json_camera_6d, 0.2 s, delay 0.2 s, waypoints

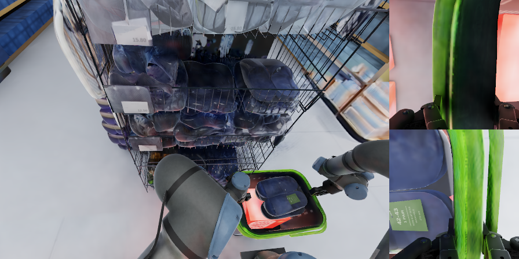R 681 389 1051, -42 61 68, 90 18 40, 27. L 229 403 984, 11 62 78, 99 -15 -2, 51. Camera 1399, 7 -63 -77
{"right": {"position": [0.681, 0.389, 1.051], "rotation": [-0.119, -0.775, 0.621, 0.900, 0.180, 0.398], "gripper": 0.027}, "left": {"position": [0.229, 0.403, 0.984], "rotation": [-0.109, -0.772, 0.626, 0.988, -0.154, -0.019], "gripper": 0.051}}

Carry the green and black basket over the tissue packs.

{"right": {"position": [0.681, 0.393, 1.055], "rotation": [-0.108, -0.777, 0.620, 0.903, 0.185, 0.388], "gripper": 0.015}, "left": {"position": [0.230, 0.402, 0.990], "rotation": [-0.103, -0.776, 0.622, 0.988, -0.155, -0.030], "gripper": 0.038}}
